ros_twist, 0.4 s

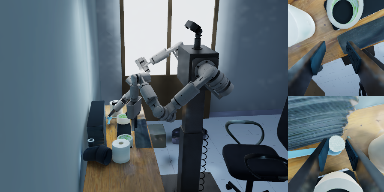R 573 -271 60, 65 -18 -74, -26 -97 0, 30. L 418 158 151, 1 0 -100, -42 -91 0, 37. Camera 523 1713 928, -10 -93 -34, -99 11 0

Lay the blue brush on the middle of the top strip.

right_twist: {linear: {x: -0.005, y: 0.008, z: 0.026}, angular: {x: 0.00, y: 0.00, z: 0.00}}
right_gripper: {position: 0.000}
left_twist: {linear: {x: 0.000, y: 0.000, z: 0.000}, angular: {x: 0.00, y: 0.00, z: 0.00}}
left_gripper: {position: 0.038}
